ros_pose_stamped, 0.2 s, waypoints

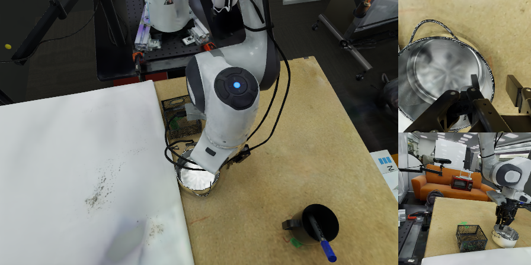R 590 38 48, 0 0 -100, 6 100 0, 40. Camera 820 -67 701, -46 10 -88, 21 98 0
pose: {position: {x: 0.5902, y: 0.0384, z: 0.0478}, orientation: {x: -0.032, y: -0.999, z: 0.000, w: 0.001}}
gripper: {position: 0.0399}

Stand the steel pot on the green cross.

pose: {position: {x: 0.5912, y: 0.0379, z: 0.0435}, orientation: {x: -0.031, y: -1.000, z: 0.003, w: 0.001}}
gripper: {position: 0.0400}
